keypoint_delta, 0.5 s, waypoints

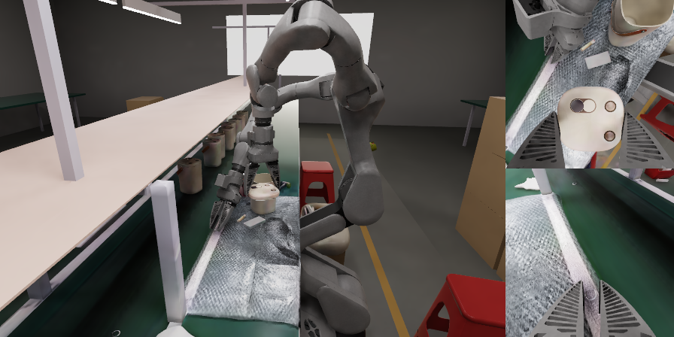R -149 644 1078, -34 78 -53, -84 0 55, 27. L 34 450 1008, 0 100 0, 91 0 41, 114. Camera 665, 0 34 94, 100 0 0

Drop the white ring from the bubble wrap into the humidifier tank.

R503508504497500504505500499 L500500500496501498504500502
